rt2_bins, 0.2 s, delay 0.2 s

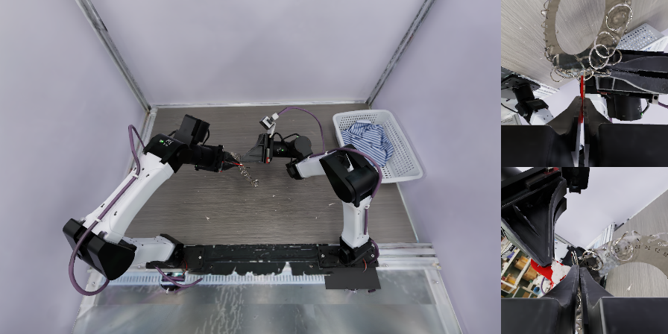R 289 52 216, -7 97 22, 56 22 -80, 3. L 250 83 243, 32 -47 -83, 87 -20 45, 3. Camera -112 15 856, 49 2 -87, 0 -100 -3

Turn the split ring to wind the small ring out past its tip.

0 128 128 128 122 128 128 255 129 132 130 138 114 104 255
